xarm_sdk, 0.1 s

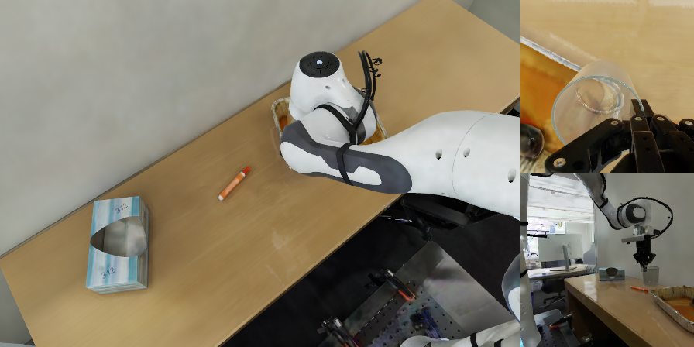R 566 -70 177, 1 -4 -100, 1 100 -4, 4. Camera 280 311 974, 35 -30 -89, -64 -77 1
arm.set_servo_cartesian([566.3, -70.3, 177.0, -177.6, 0.7, 179.6])
arm.set_gripper_position(42)

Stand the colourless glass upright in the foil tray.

arm.set_servo_cartesian([599.8, -110.3, 168.0, -177.7, -0.1, 180.7])
arm.set_gripper_position(3)
